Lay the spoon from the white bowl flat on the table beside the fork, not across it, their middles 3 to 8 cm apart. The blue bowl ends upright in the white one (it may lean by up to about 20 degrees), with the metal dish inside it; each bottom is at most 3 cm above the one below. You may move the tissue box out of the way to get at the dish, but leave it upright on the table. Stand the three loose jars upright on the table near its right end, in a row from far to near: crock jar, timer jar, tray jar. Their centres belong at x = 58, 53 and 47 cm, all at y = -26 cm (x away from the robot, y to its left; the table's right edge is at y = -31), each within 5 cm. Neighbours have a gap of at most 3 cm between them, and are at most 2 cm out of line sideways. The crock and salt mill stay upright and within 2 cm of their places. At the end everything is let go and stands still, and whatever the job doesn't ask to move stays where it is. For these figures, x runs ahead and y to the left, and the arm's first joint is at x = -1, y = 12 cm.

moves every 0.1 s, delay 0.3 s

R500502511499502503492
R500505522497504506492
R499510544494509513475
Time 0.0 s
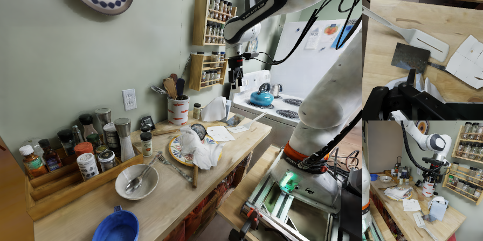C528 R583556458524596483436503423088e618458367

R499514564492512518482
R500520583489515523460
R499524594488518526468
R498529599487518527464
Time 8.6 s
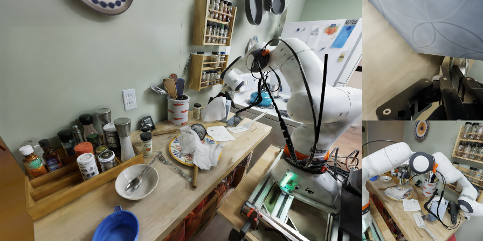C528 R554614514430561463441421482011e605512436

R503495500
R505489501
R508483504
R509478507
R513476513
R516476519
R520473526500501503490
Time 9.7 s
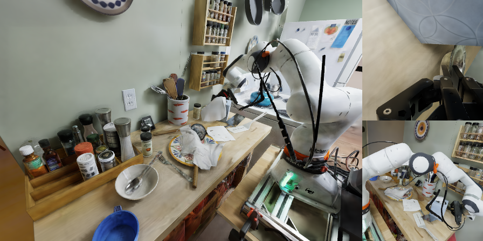C528 R561610519432563463438423482010e608514437

R548439523503501500490
R547426505504502498490
R544415490505502497490
R535407471505502496490
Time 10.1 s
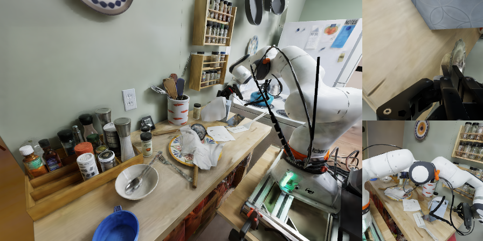C528 R574602528432564463438423482010e615520439

R528403455505503496490
R511407436506502496490
R495414422507501496490
R473429412508499495490
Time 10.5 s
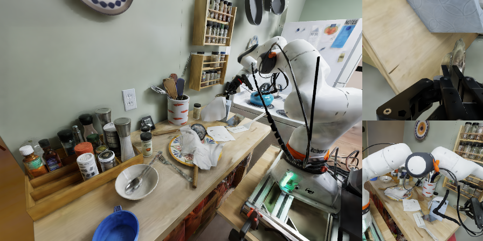C528 R591581528437571468431431480010e618506434

R458443404508497495490
R444462400507495495490
R437473400507496495490
R432480406507496496490
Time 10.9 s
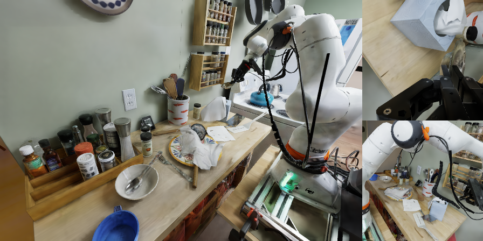C528 R590557513445579473425439474010e615481416

R430482410508497496490
R430485413508496495490
R431488415509496495490
R433490416509496494490
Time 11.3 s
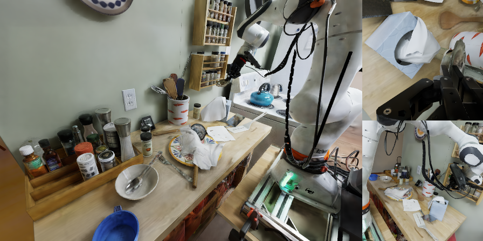C528 R574552493453584473422446469010e611467396

R437492416509496494490
R441494416509496493490
R445495416510496493490
R449497415509496495490
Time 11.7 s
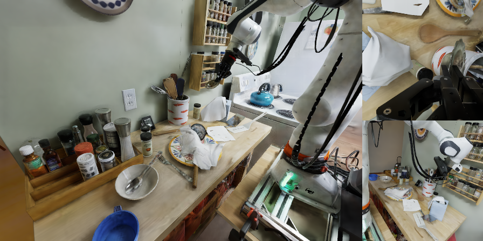C528 R550550469462589475420455460010e613460376

R451498414507496497490
R456500413505496500490
R459502414503496503490
R461504413501496505490
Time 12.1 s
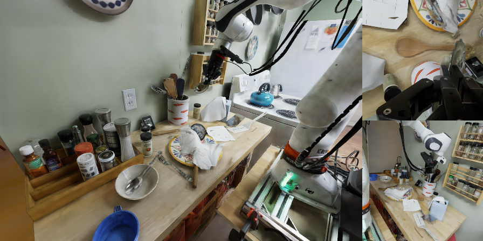C528 R531549446470593478420463454010e615458364

R461505412500496506490
R463506410499496507490
R465506410499496507490
R468507409499497507490
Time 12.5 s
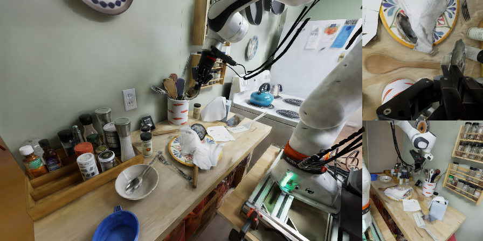C528 R517551422471592475423462449010e618458357

R471508410500497507490
R474510410500497507490
R475512411500497507490
R477515413499498506490
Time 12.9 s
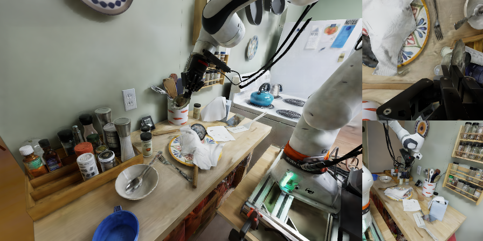C528 R505553399469590471428457446010e620458353

R477517414499498506490
R476521416499498506490
R475524418499497506490
R474529419498497505490
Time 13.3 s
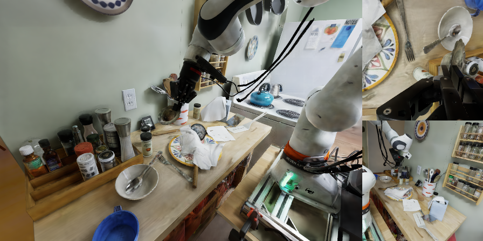C528 R495558369466588466434452443010e620459351

R473532421497496505490
R473534424495498507490
R471533427492499510490
R471535432491499512490
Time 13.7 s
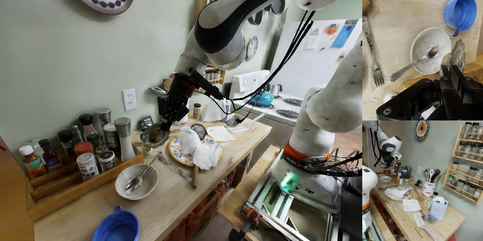C528 R488564347464586463438449440010e616459351

R473536437491500512490
R475536445491500511490
R477534451492500511490
R479530461494500510490
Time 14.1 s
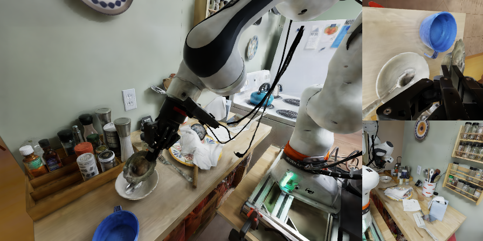C528 R480575321457578454445437446010e601460355

R482526468496501509490
R488516480499501506490
R493508489501501504490
R498500496502500503490
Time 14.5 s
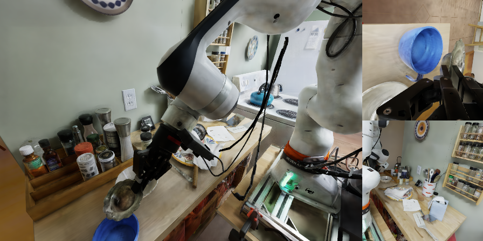C528 R475584308451569447450428452010e587464358

R501496499503501502490
R504494500503501502490
R505495501503501502490
R506495500503500501490
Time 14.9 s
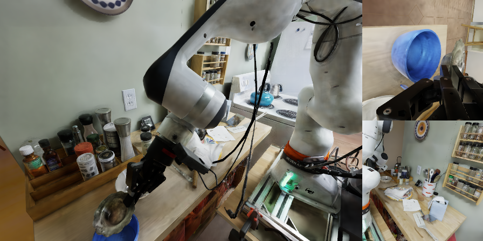C528 R471588304449566445452425454010e579468360

R505495500
R504495501
R503496502
R504498503
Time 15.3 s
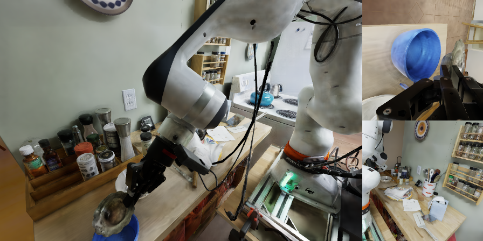C528 R472588304448567446452426453010e579468360

R504500502
R504502502
R503502502
R502501501
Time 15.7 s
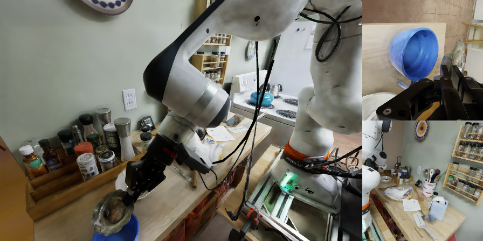C528 R472586304448567447453426452010e580468359

hold
hold
hold
hold
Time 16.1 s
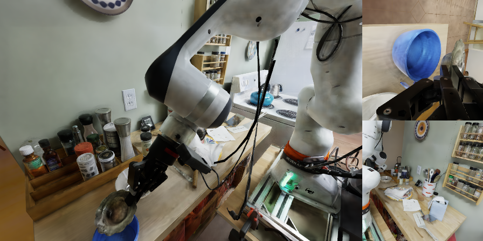C528 R473587304448568447453426452010e581467359

hold
hold
hold
hold
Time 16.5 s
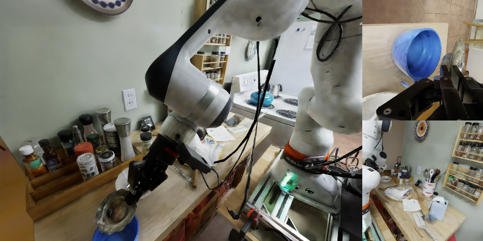C528 R473587305448567448452426452010e581467359

R497510497502499498490
R495520496504500496490
R493531494506500494490
R491541493508501492490
R488540492507501493490
R486536492505501495490
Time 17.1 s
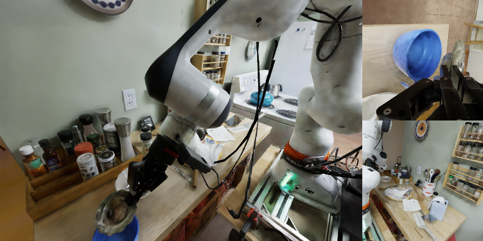C528 R473589304450569448452428450010e579468359

R486532494504502498490
R486529497503502499490
R487528498503502500490
R488528499503501500490
